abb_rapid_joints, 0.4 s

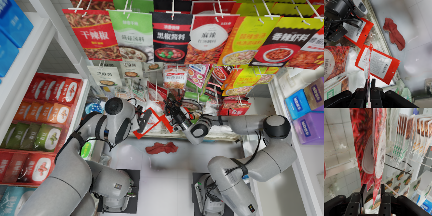R joints -59 76 53 -141 110 113 -36, 504 5 324, 68 64 36, -69 72 0, 28. L joints -17 -51 -3 -170 -5 136 99, 327 161 411, 27 -13 -95, -87 40 -30, 6. Camera -37 23 1277, 45 1 -89, 4 -100 1
T_ROB_R: MoveAbsJ [-59.2,76.0,53.2,-140.8,109.9,113.0,-35.8], vmax, fine, tool0;
T_ROB_R: g_MoveTo 28.4;
T_ROB_L: MoveAbsJ [-17.0,-51.0,-2.8,-170.0,-5.0,136.3,98.5], vmax, fine, tool0;
T_ROB_L: g_MoveTo 5.9;

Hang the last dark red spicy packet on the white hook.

T_ROB_R: MoveAbsJ [-71.7,67.6,56.8,-154.0,122.4,115.9,-39.9], vmax, fine, tool0;
T_ROB_R: g_MoveTo 27.8;
T_ROB_L: g_MoveTo 0.0;
